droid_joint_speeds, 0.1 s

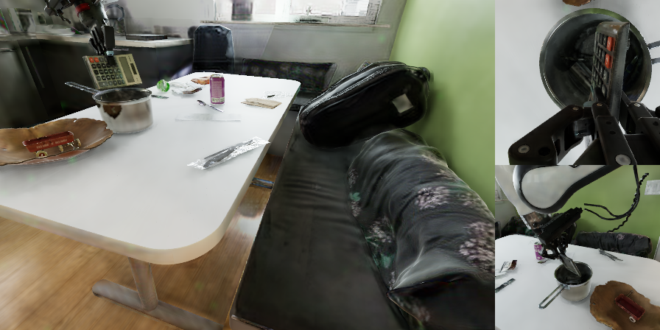R joints 24 48 19 -64 -31 96 41, 611 347 199, -2 -38 -92, -9 92 -38, 16. Camera 265 -510 315, 67 55 -50, 65 -76 4

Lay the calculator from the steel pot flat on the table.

[-0.01, -0.01, 0.00, -0.01, 0.00, 0.00, 0.00, 1.00]
